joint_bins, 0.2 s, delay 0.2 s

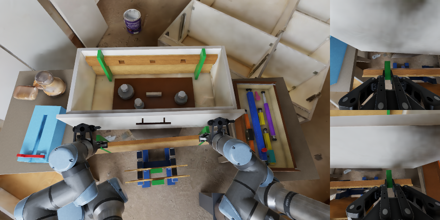R joints -35 -59 -146 -48 73 44, 352 -220 656, 40 5 -91, 12 -99 0, 18. L joints -62 -40 -150 -64 84 20, 283 312 655, 31 4 -95, 12 -99 0, 18. Camera 148 6 1476, 37 -1 -93, 4 -100 2

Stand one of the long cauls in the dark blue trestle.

128 126 126 132 128 128 1 128 127 125 132 128 128 0
